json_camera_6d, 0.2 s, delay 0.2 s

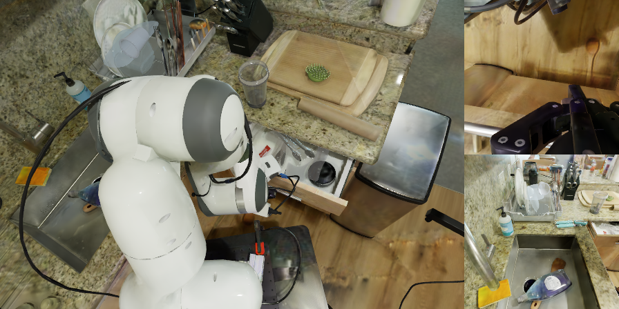R 107 152 977, 26 47 85, -90 -20 39, 0. Camera 983, -15 -47 -87
{"arm": {"position": [0.107, 0.152, 0.977], "rotation": [-0.352, 0.862, -0.365, -0.899, -0.203, 0.388], "gripper": 0.000}}

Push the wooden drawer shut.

{"arm": {"position": [0.115, 0.147, 0.977], "rotation": [-0.362, 0.859, -0.362, -0.893, -0.209, 0.399], "gripper": 0.000}}
